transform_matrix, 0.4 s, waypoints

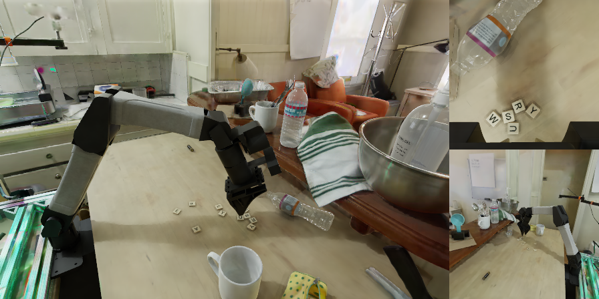R 425 -213 56, 36 -24 -90, -54 -84 0, 34. Camera 125 -590 488, 48 74 -47, 85 -53 3
matrix: 0.757 -0.543 0.363 0.425 -0.489 -0.839 -0.237 -0.213 0.434 0.001 -0.901 0.056; gripper: 0.034

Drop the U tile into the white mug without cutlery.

matrix: 0.756 -0.552 0.352 0.431 -0.498 -0.834 -0.236 -0.198 0.424 0.004 -0.906 0.032; gripper: 0.033
